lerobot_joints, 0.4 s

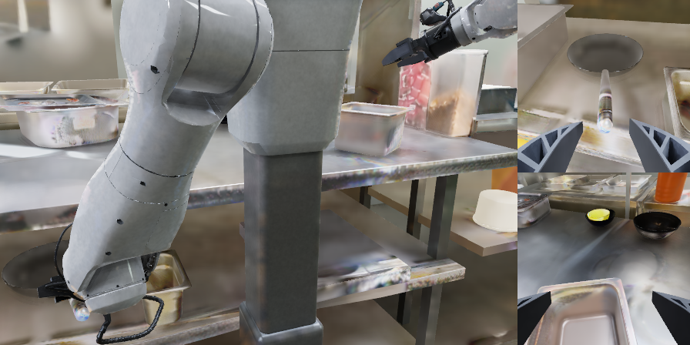R joints 22 42 -28 -106 53 14 53, 312 -436 518, 75 47 -46, 49 -87 -8, 89. L joints 142 -100 -111 -84 -6 -27 -14, 108 316 166, 82 21 -54, 25 -97 0, 53. Camera -618 240 575, 90 -31 -29, -32 -95 0
{"right_j1.pos": 22.3, "right_j2.pos": 42.3, "right_j3.pos": -28.4, "right_j4.pos": -106.2, "right_j5.pos": 52.7, "right_j6.pos": 14.1, "right_j7.pos": 52.6, "right_grip.pos": 99, "left_j1.pos": 142.4, "left_j2.pos": -99.9, "left_j3.pos": -110.8, "left_j4.pos": -83.6, "left_j5.pos": -6.4, "left_j6.pos": -26.9, "left_j7.pos": -14.0, "left_grip.pos": 59}

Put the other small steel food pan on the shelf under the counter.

{"right_j1.pos": 29.6, "right_j2.pos": 31.6, "right_j3.pos": -43.8, "right_j4.pos": -89.9, "right_j5.pos": 50.3, "right_j6.pos": 2.4, "right_j7.pos": 54.9, "right_grip.pos": 99, "left_j1.pos": 142.4, "left_j2.pos": -99.9, "left_j3.pos": -110.8, "left_j4.pos": -83.6, "left_j5.pos": -6.4, "left_j6.pos": -26.9, "left_j7.pos": -14.0, "left_grip.pos": 60}
